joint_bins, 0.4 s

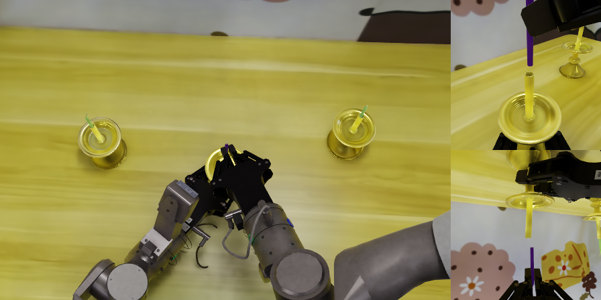R joints 101 17 -131 -122 -71 25 64, 427 40 179, 82 36 -45, -40 92 0, 3. L joints 8 28 34 -99 -17 1 -1, 436 42 42, 78 -58 -23, -59 -80 1, 30. Camera 156 33 971, 33 1 -94, 4 -100 0

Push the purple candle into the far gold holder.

125 130 125 131 125 128 125 0 128 128 128 128 128 128 128 71
